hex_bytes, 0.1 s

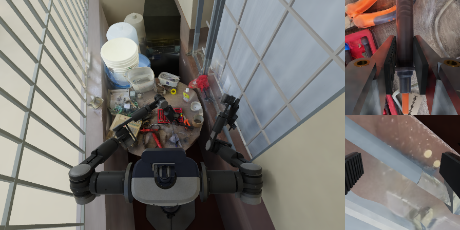R 391 1253 616, 3 100 2, -74 1 67, 74. L 33 1306 670, 40 91 -11, -26 0 -96, 16. Camera 1369, -1 87 50, 100 1 0

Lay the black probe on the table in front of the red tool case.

8008008008008008000267B781D7E8808803803DD3
